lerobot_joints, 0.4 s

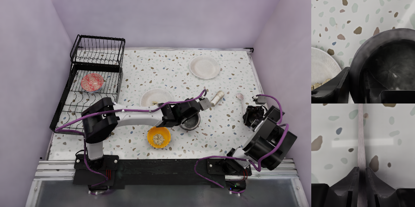R joints -41 77 20 12 -32 -28, 264 -429 20, 79 1 -61, 1 -100 0, 10. L joints -69 104 71 -11 -25 5, 236 -101 112, 63 -46 -63, -76 -55 -35, 17. Camera -195 32 942, 49 1 -87, 4 -100 1
{"right_j1.pos": -40.8, "right_j2.pos": 77.3, "right_j3.pos": 19.8, "right_j4.pos": 11.8, "right_j5.pos": -31.5, "right_j6.pos": -27.7, "right_grip.pos": 12, "left_j1.pos": -69.3, "left_j2.pos": 104.1, "left_j3.pos": 71.1, "left_j4.pos": -10.6, "left_j5.pos": -25.3, "left_j6.pos": 4.8, "left_grip.pos": 19}

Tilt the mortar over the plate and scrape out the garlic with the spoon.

{"right_j1.pos": -40.8, "right_j2.pos": 77.3, "right_j3.pos": 19.8, "right_j4.pos": 11.9, "right_j5.pos": -31.5, "right_j6.pos": -27.8, "right_grip.pos": 0, "left_j1.pos": -61.3, "left_j2.pos": 102.7, "left_j3.pos": 65.8, "left_j4.pos": -10.9, "left_j5.pos": -11.7, "left_j6.pos": -1.2, "left_grip.pos": 0}
